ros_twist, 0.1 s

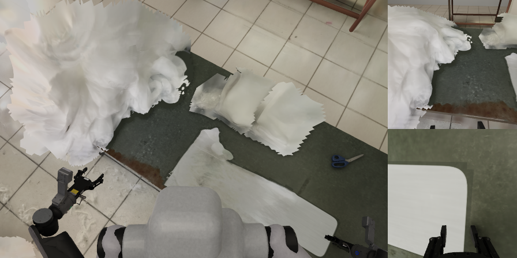R 3 -592 22, 26 24 -93, -51 -78 -35, 38. L 265 425 214, 76 -31 -57, -39 -92 -1, 70. Camera 5 -8 1332, 38 1 -93, 0 -100 -1

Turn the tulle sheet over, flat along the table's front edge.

right_twist: {linear: {x: 0.028, y: -0.022, z: 0.168}, angular: {x: -0.01, y: -0.03, z: 0.00}}
right_gripper: {position: 0.070}
left_twist: {linear: {x: 0.000, y: 0.000, z: 0.000}, angular: {x: 0.00, y: 0.00, z: 0.00}}
left_gripper: {position: 0.070}
